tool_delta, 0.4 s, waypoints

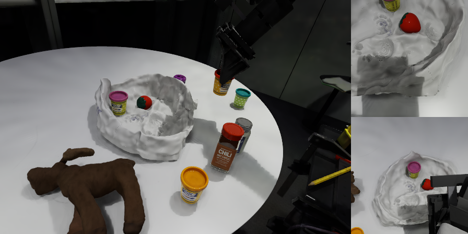R 150 196 481, -56 82 8, 20 3 98, 47. Camera 348, 7 57 82, 99 -13 0

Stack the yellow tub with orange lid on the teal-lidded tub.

R397594418466502544483
